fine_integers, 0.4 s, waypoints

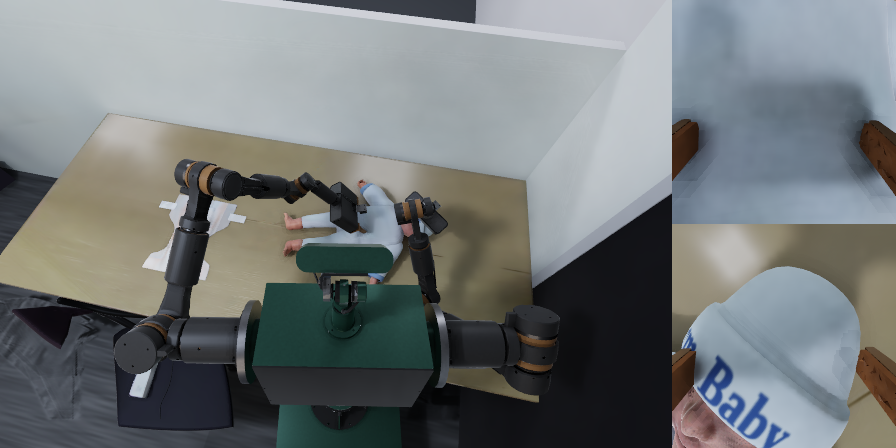R 463 -281 115, 41 -20 -89, -72 -67 -18, 72. L 458 -71 96, -2 -62 -79, -100 -2 4, 72. Camera -148 8 1141, 49 1 -87, 1 -100 0
46329,-28086,11545,27628,-12710,7408,7200,45777,-7096,9556,18558,-17950,5971,7200

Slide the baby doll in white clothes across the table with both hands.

46179,-27636,13449,27807,-11913,7196,7200,45484,-5699,11150,18795,-18196,5546,7200
